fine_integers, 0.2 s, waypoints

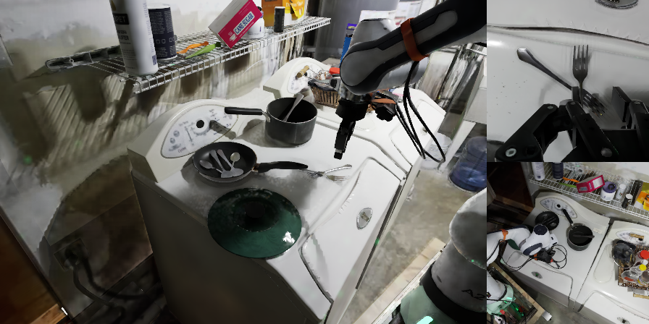R 382 -102 102, -2 3 -100, -41 91 3, 41. Camera 13 533 548, 64 -50 -58, -60 -80 2
38152,-10236,10192,6579,-30535,-481,4081

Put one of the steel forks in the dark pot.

36637,-11478,7576,6692,-30677,-6,4047
